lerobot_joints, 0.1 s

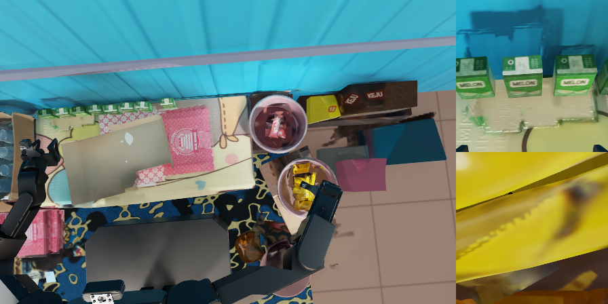R joints -37 67 58 -37 12 63 -2, 249 -713 18, -10 -18 -98, 87 -49 0, 61. L joints 33 -50 -43 102 54 35 -40, 534 324 201, 82 0 -57, -1 -100 -1, 59. Camera 342 -328 1377, 9 0 -100, -8 -100 -1
{"right_j1.pos": -36.8, "right_j2.pos": 67.0, "right_j3.pos": 57.7, "right_j4.pos": -37.3, "right_j5.pos": 12.4, "right_j6.pos": 63.4, "right_j7.pos": -2.0, "right_grip.pos": 61, "left_j1.pos": 33.2, "left_j2.pos": -50.0, "left_j3.pos": -43.1, "left_j4.pos": 101.6, "left_j5.pos": 54.4, "left_j6.pos": 35.2, "left_j7.pos": -40.1, "left_grip.pos": 59}

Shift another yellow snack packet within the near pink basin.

{"right_j1.pos": -37.0, "right_j2.pos": 66.8, "right_j3.pos": 57.8, "right_j4.pos": -37.1, "right_j5.pos": 12.6, "right_j6.pos": 63.5, "right_j7.pos": -2.1, "right_grip.pos": 76, "left_j1.pos": 33.2, "left_j2.pos": -50.0, "left_j3.pos": -43.1, "left_j4.pos": 101.6, "left_j5.pos": 54.4, "left_j6.pos": 35.2, "left_j7.pos": -40.1, "left_grip.pos": 60}
